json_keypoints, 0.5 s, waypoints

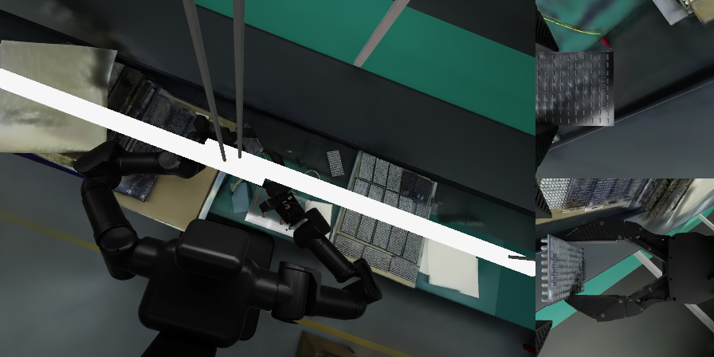R 418 -54 240, 71 69 -13, 56 -44 70, 91. L 470 1 233, 42 -58 -69, 56 -44 70, 68. Camera 131 -57 1177, 22 -5 -97, 24 -96 11
{"right": {"points": [332.7, -136.4, 256.2, 387.1, -29.3, 201.1, 449.0, -77.9, 279.1]}, "left": {"points": [419.6, 70.9, 316.3, 494.5, -18.3, 263.9, 445.4, 19.9, 202.1]}}

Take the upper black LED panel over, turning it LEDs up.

{"right": {"points": [340.1, -129.7, 256.0, 397.5, -25.1, 203.6, 454.5, -70.1, 274.8]}, "left": {"points": [412.7, 63.3, 317.4, 482.9, -22.6, 259.2, 442.5, 9.0, 208.5]}}
